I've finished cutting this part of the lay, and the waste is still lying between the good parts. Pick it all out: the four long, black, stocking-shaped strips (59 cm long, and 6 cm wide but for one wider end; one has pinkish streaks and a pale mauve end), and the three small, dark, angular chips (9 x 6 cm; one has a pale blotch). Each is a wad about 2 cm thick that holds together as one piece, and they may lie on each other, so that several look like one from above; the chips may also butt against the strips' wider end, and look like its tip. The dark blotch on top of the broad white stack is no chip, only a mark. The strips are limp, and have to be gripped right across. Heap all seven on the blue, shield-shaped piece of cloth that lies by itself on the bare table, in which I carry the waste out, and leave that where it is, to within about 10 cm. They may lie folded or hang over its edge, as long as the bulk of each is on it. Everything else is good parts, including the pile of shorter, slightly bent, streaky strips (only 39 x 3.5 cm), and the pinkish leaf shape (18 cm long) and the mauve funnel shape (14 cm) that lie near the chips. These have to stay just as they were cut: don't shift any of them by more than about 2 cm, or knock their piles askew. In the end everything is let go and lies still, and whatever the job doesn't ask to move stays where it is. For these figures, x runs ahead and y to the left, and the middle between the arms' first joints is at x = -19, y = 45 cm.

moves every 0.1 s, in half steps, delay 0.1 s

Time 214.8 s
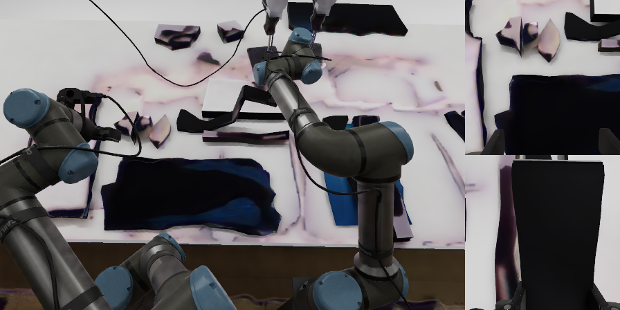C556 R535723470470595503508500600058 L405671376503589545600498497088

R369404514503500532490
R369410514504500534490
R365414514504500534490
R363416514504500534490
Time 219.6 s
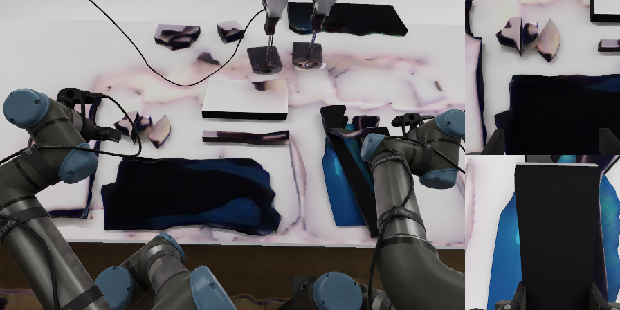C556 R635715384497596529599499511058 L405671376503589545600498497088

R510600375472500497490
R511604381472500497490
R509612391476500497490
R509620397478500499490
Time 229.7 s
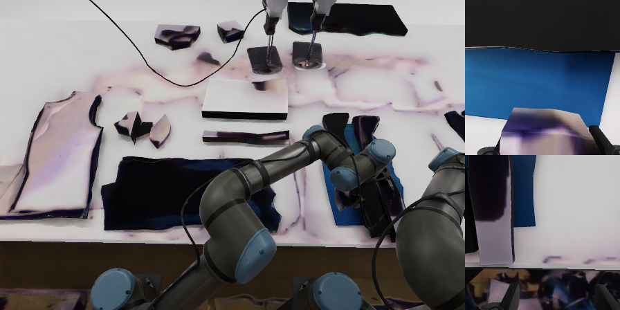C556 R684729336500600500600500499073 L609752366500600500519500402072

L522582495
L512566497
L502538498500500500516
L500520498500500500516
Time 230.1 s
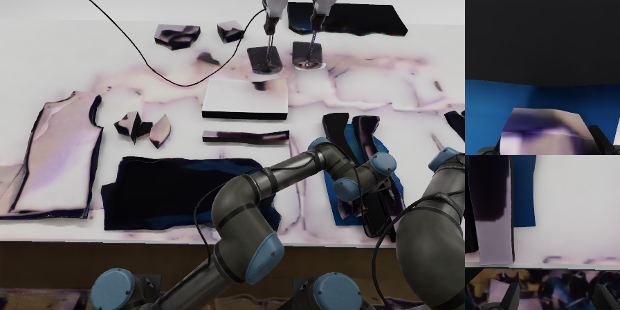C556 R684729336500600500600500499073 L614766365500600500519500402072

L500504498500500500516
L500502498500500500508
hold
hold
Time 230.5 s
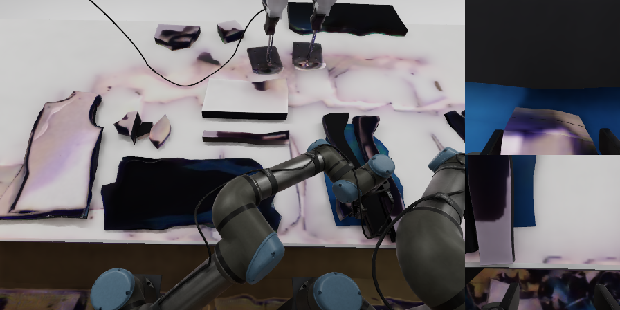C556 R684729336500600500600500499073 L614767364500600500519500402088

L500474500
L500450500
L494406504
L490380506
L449382526
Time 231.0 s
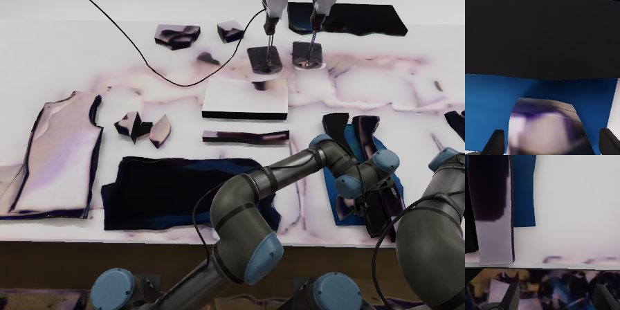C556 R684729336500600500600500499073 L613757364499600500519500402088

L412404542
L375446560
L367472562500502500500
L361494564
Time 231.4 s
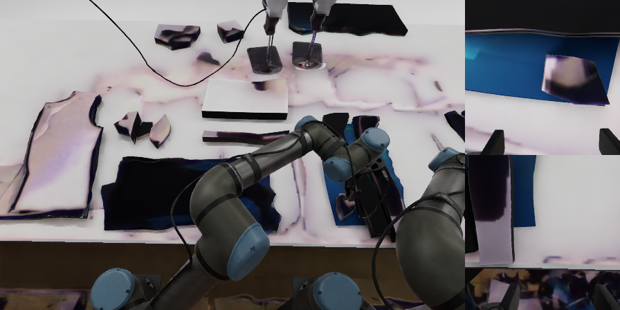C556 R684729336500600500600500499073 L597742372500600500519500402088

L361494564500504500500
L361492564
L361492564
L361492564
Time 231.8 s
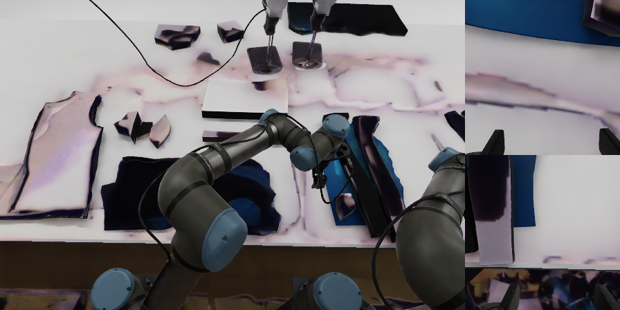C556 R684729336500600500600500499073 L571741384499600499517500401088

L361494564502502500500
L361494564
L361494564500504500500
L361494564
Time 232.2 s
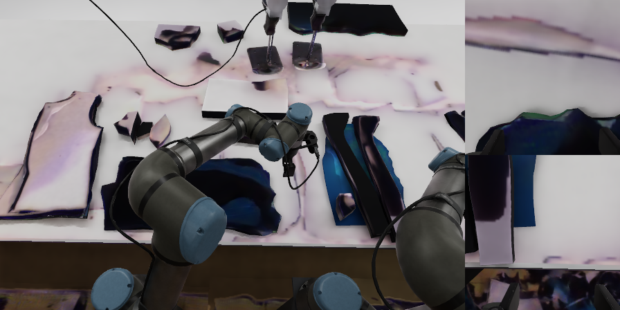C556 R684729336500600500600500499073 L546741395499600500516500401088

L361494564
L361494564500502498500
L361494564
L361494562
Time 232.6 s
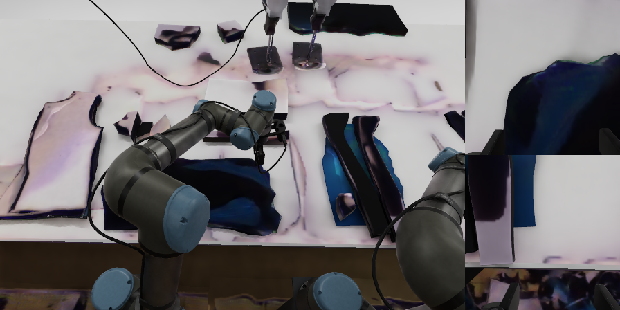C556 R684729336500600500600500499073 L520740407500600500514500401088

L361494562500502500500
L361494562
L361496564
L361496564502502500500
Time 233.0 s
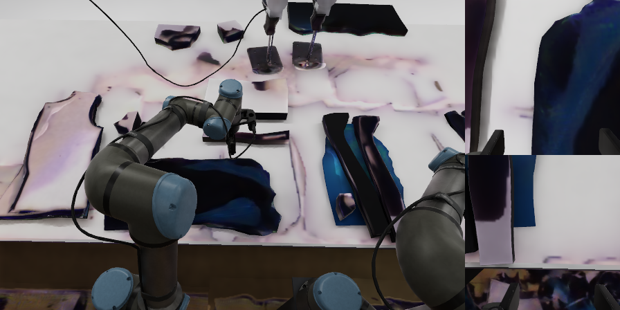C556 R684729336500600500600500499073 L494739419500600499513499401088

L361496564
L359494563500504500500
L359494563
L361496564
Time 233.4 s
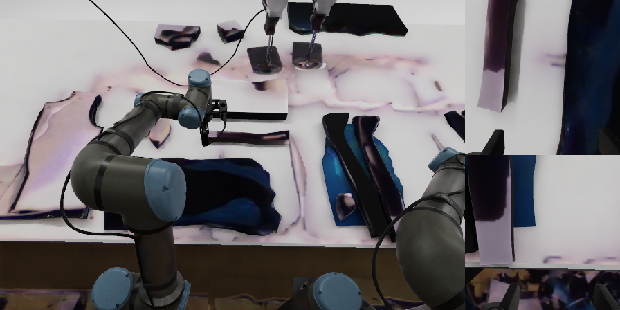C556 R684729336500600500600500499073 L469738430500600500512500401088

L361498564
L361498564500502500500
L361498562
L361498562500504500500
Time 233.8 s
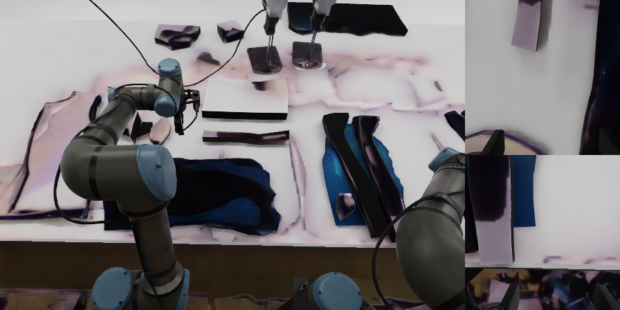C556 R684729336500600500600500499073 L443737442500600500511500401088

L361498562
L361502564
L361504564
L376530556500502500500
